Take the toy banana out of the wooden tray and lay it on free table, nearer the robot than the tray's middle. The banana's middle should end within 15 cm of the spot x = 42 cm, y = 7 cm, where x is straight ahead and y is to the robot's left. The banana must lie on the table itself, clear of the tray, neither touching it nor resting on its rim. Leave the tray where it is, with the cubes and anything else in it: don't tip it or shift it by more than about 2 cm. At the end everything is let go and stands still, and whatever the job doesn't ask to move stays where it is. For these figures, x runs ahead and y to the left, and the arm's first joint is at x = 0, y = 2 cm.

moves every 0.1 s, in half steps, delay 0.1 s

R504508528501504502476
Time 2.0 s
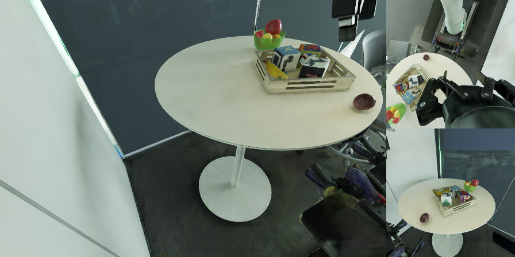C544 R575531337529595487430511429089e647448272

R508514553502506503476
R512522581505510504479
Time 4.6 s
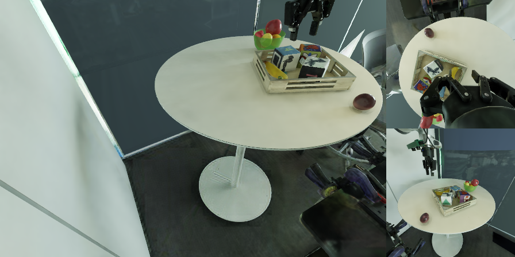C544 R586555402507600494404505472065e636452304

R505538580506518506500
R507544591507522508500
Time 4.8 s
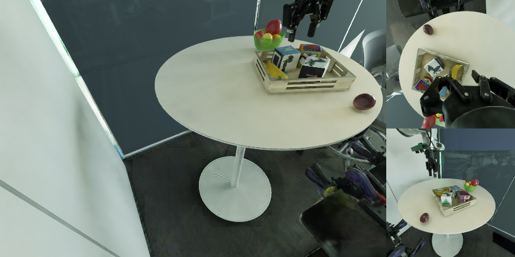C544 R587558406506600495403505475065e635453307

R505536571506518506500
R504540570503516505500
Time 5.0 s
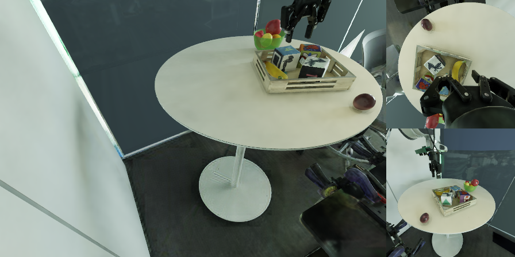C544 R588561411505600497402504479065e635454311

R501538564503514505500
R499536566504514507500
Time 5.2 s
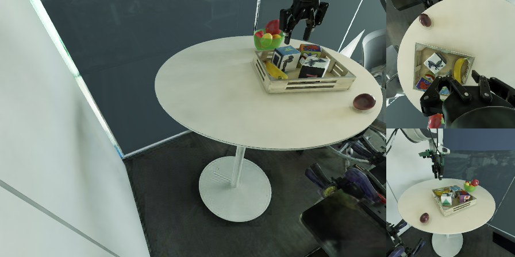C544 R589564415504600498402504482065e634456314

R500534560504514507500
R499524547501512506500
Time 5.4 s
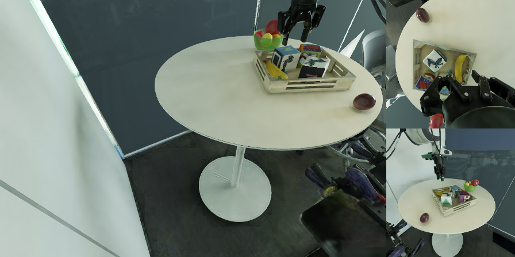C544 R590566419503600499401503484065e633457317

R500522539500510504500
R498518536500508504500
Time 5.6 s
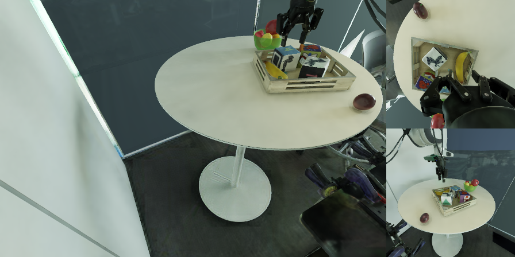C544 R590568422502600499401502486065e633459319

R497516534502508503500
R498516532502508503500
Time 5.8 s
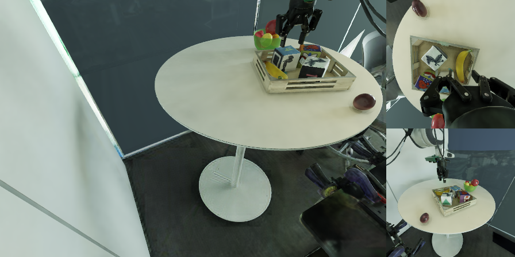C544 R590569424502600499401502487065e632460321

R498516529502508503500
R498516529502508503500
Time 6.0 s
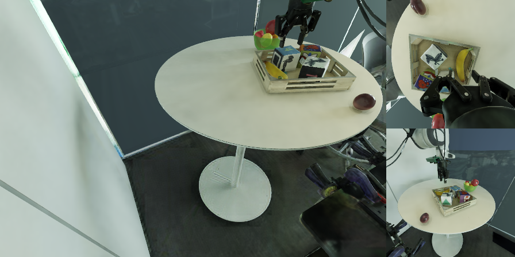C544 R590570425502600499401502488065e632460322

R500516528502506503500
R499514526500506504500
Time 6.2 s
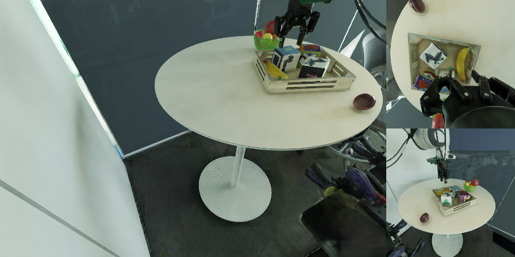C544 R590571426502600500401502488065e632461323

R499510522500506504500
R498506517500506504500
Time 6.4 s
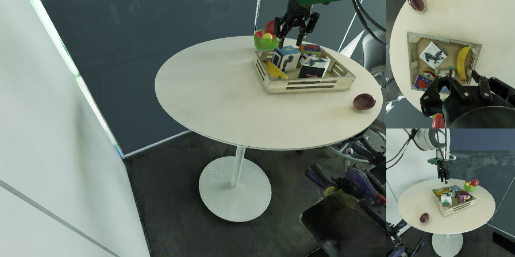C544 R591572427501600500401501489065e632462324

R497504515
R496502514
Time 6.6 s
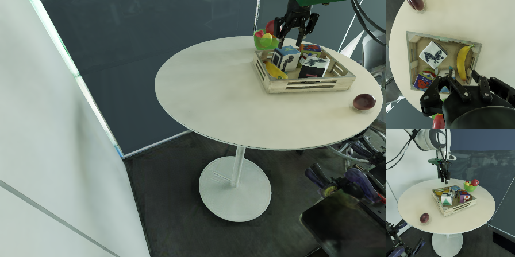C544 R591572428501600500401501490065e632462324

R497502511
R499504510
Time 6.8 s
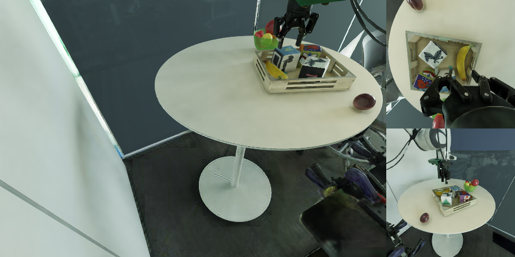C544 R590572428500600500400500490065e632462324

R500504507
R500502504
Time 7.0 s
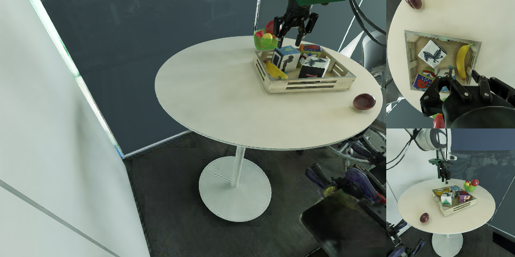C544 R590573429500600500400500491065e632462325

hold
hold
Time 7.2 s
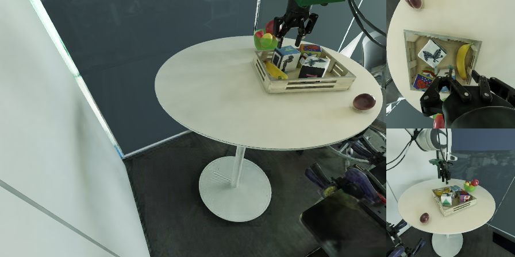C544 R590573429499600500400499491065e632463325

hold
hold
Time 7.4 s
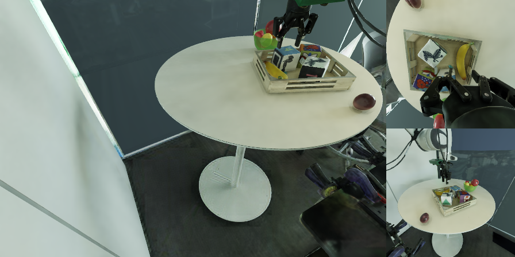C544 R590573429499600500400499492065e631463325

hold
R492516493499496498500
R484534488499494498500
R480564489499488498500
R479586487502482499500
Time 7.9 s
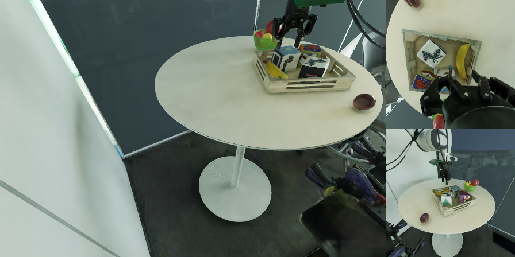C544 R590574429500600500400499491065e631463326

R487574489502484499500
R495574491501486497500
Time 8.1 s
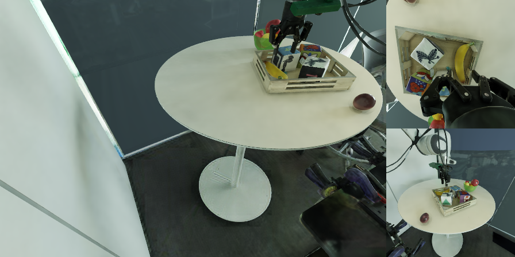C544 R588581429499600500401499489065e630465328

R500564493501486497500
R501548495501488497500
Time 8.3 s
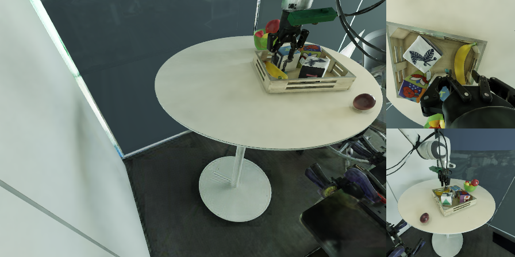C544 R587585428499600499401499487065e629466329

R503546494501490497500
R503542494501492497500
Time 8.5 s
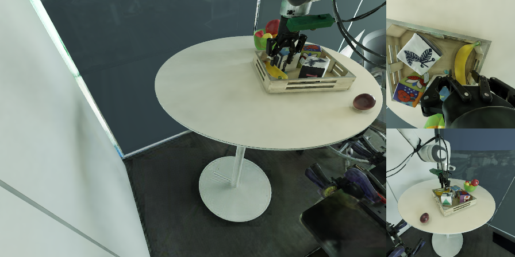C544 R587590428499600499401499486065e629468331

R503538494503492498500
R503528494503492498500
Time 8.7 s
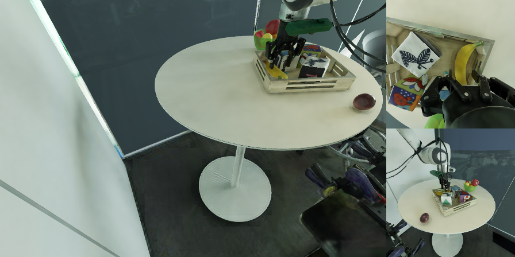C544 R587593429499600499401499486065e628469333

R503524494502492496500
R505520493501492497500
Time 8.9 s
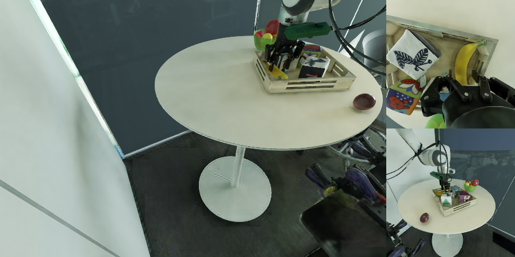C544 R587595429499600499401499486065e628470333

R503520494501492497500
R503520494501492497500
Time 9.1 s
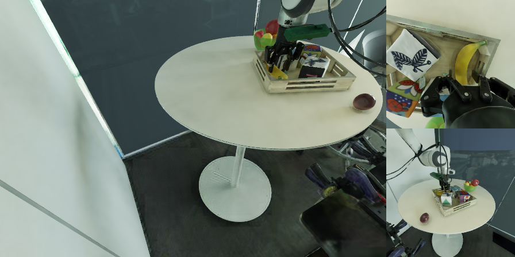C544 R587597428499600499401499486065e628471334

R503522494502492496500
R504522495502492496500
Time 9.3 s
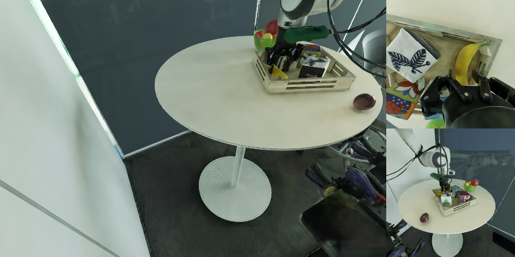C544 R587598428499600499401499486065e627471334

R504518495502492496500
R503512494502492496500
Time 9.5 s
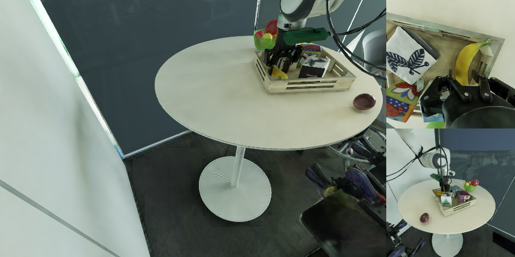C544 R587599428499600499401498486065e627472335

R503508494502492496500
R503504494502492496500
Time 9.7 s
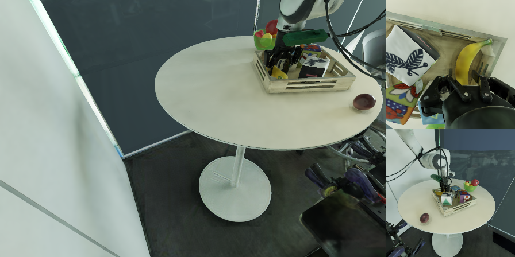C544 R587600429499600499401498486065e627472335

R505502493501492497500
R505502493501492497500
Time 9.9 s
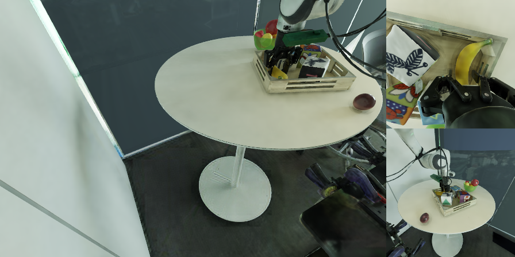C544 R587600429498600499401498486065e627472335

R505502493501492497500
R505502493501492497500
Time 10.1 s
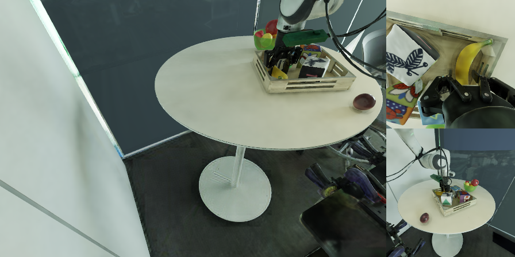C544 R587601428499600499401499485065e627472335

R503500494501494497500
R501498495
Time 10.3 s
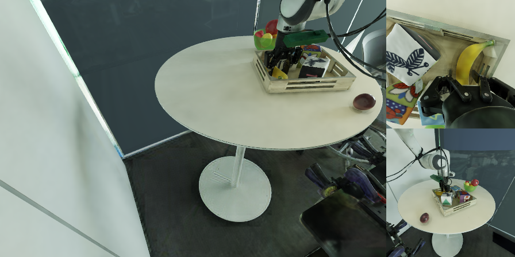C544 R587601428500600500401499483065e627472335

R501496497
R499496498
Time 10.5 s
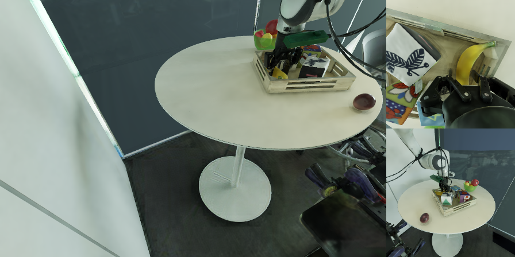C544 R587601428500600500402500482065e627472335

R500494500
R502494499
R502494499
R502496499
R501496497
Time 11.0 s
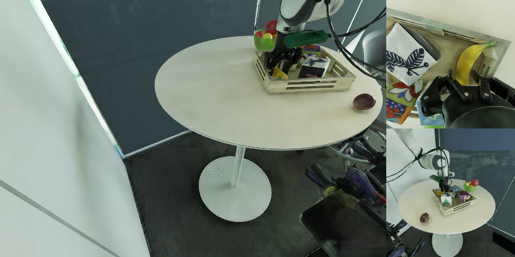C544 R587601428500600500402500482065e627472335

hold
hold
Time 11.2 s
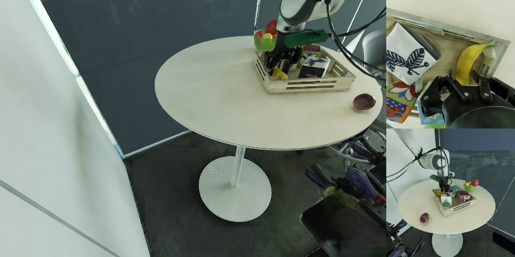C544 R587601428500600500402500482065e627472335

hold
hold
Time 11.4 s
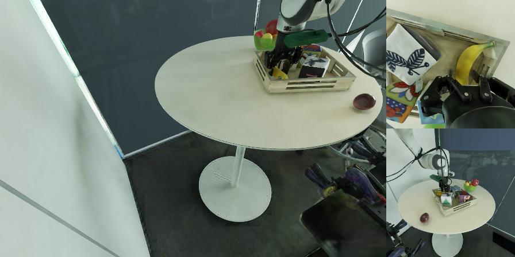C544 R587601428500600500402500482065e627472335

hold
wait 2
R500500500500502500460
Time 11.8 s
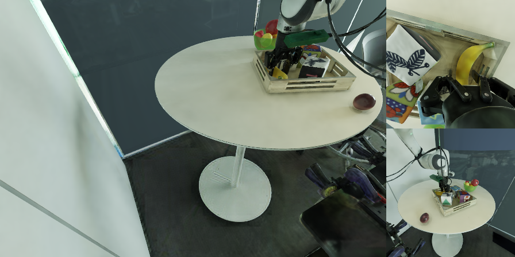C544 R587601428500600500402500482065e627472335

R500500500500502500460
R500500500500502500460
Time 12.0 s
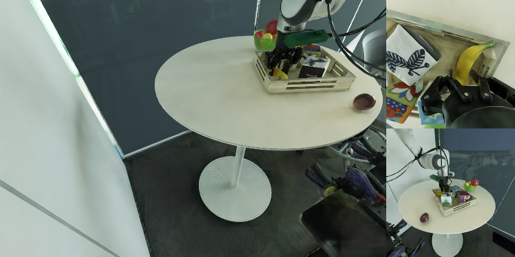C544 R587601428500600500402500482057e627472335

R500500500500502500460
R500500500500502500460
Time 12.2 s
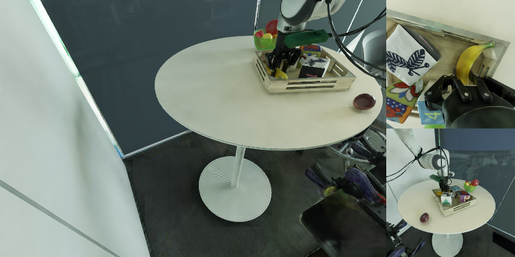C544 R587601428500600500402500482039e627472335

R500500500500502500464
R500500500500502500466
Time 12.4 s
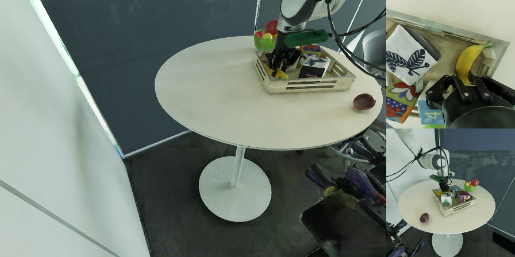C544 R587601428500600500402500482035e627472335

R500500500500500500466
R500500500500500500466
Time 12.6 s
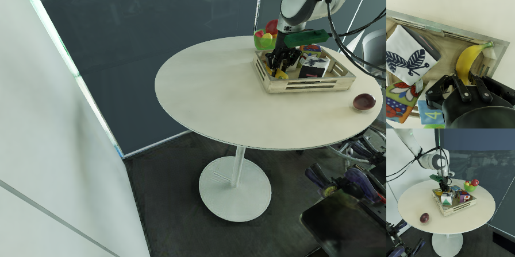C544 R587601428500600500402500482035e627472335

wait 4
R500480500
R500460500
R499422498
R501388495499498498490
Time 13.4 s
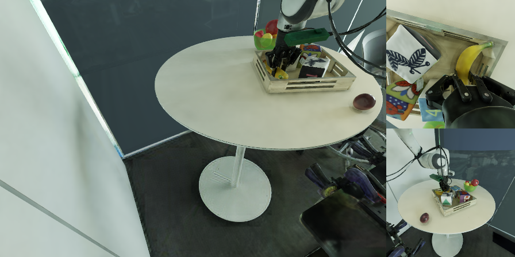C544 R587598428500600501402500482035e628471334

R505372465497488499490
R509368437497478499490
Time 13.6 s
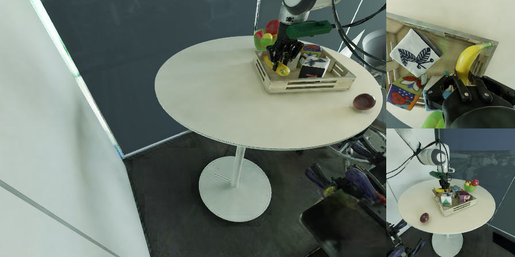C544 R587591428500600501402500482035e629468331

R512400410497468499490
R515432394497464499490
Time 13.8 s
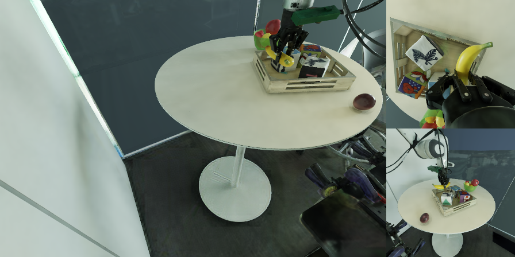C544 R587581425500600501403500478035e630463326

R518458388497464499490
R520480387497462499490
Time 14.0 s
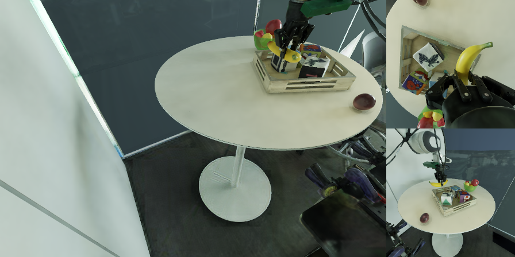C544 R588576418500600501405500470035e632459319

R519490389498460501490
R516494400499462503490
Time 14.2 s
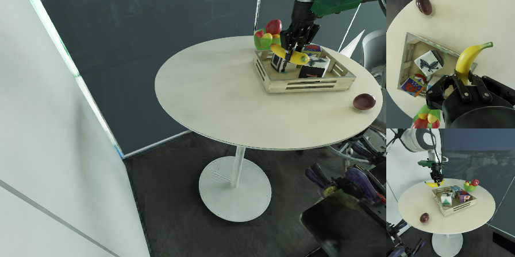C544 R589575410501600500408501462035e634456313

R514502404502462503490
R511510408502460503490
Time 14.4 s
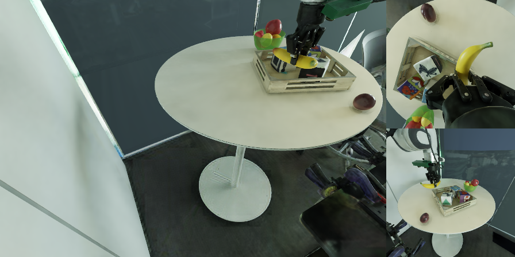C544 R590575402502600499411501454035e636453308

R508516410503462505490
R505528416503462505490
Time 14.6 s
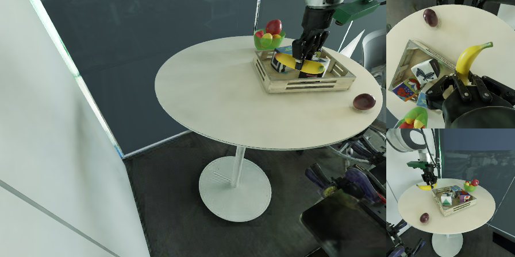C544 R592577395502600499416501446035e637451304

R503538422503464505490
R500538433503468505490
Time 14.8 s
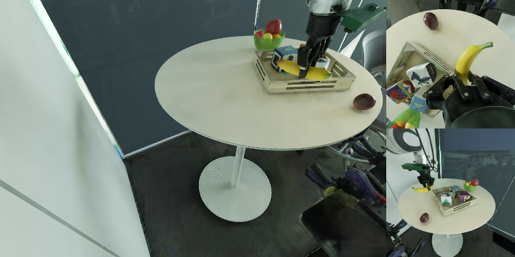C544 R593580389502600499421501439035e638450300

R499550447501470506490
R497556460501472506490
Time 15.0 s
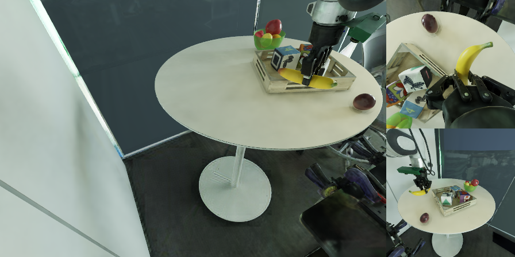C544 R593584383502600499426501433035e638450299

R495546475503478505490
R491546492503484505490
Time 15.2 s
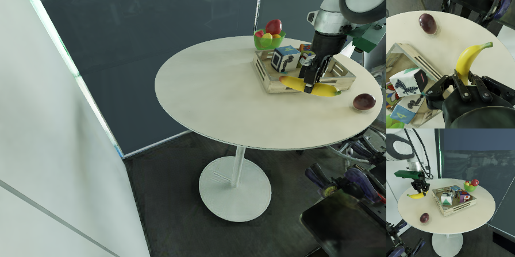C544 R594588379502600499430501429035e638450298

R486544504503486505490
R485544511500488504490
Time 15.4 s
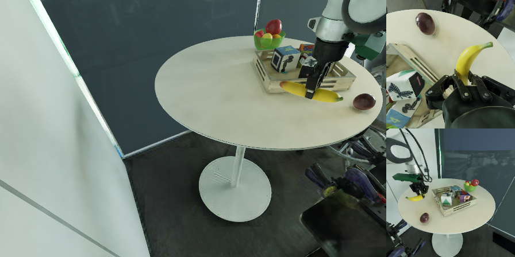C544 R595591377502600499432501427035e638450298

R486536515500490504490
R487532517502492503490
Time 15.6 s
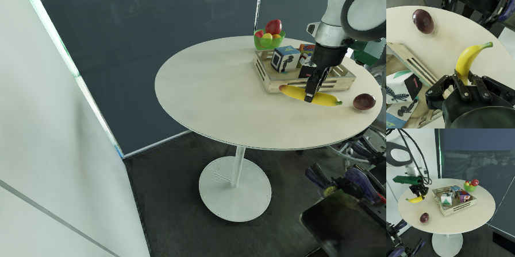C544 R595594376501600499433500425035e637451300

R486528520502492503490
R488526519501494502490
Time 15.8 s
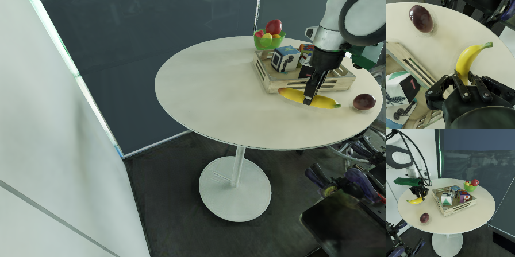C544 R594596376501600499434500425035e637451302

R489524518501494502490
R489520520501494502490
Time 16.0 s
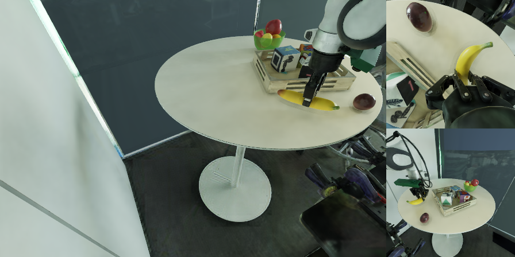C544 R594598376501600499434500425035e636451303

R489520520503494501490
R490520522504494502490
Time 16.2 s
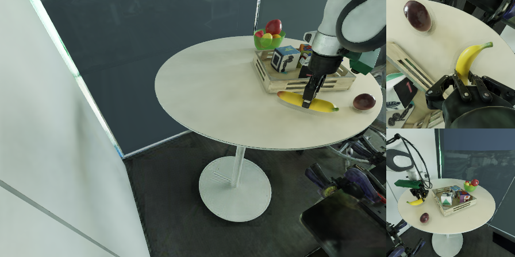C544 R594599376501600499434499425035e636452305

R490518522504494502490
R491514521
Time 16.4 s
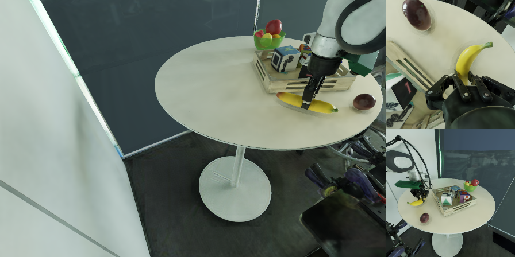C544 R594600376501600499435500424035e635452305

R491510521
R493506520
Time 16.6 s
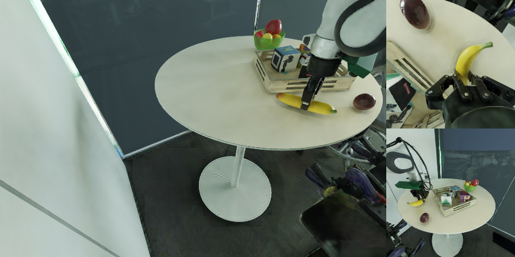C544 R594601376500600499435500424035e635453306

R493504520
R492502518
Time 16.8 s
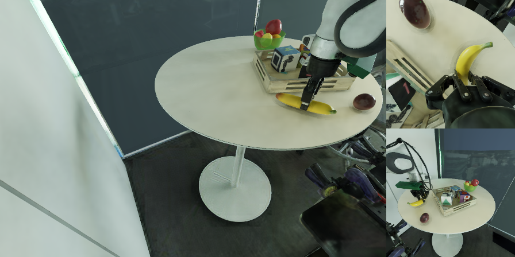C544 R594602376500600500435500424035e635453307

R496502516
R498502513
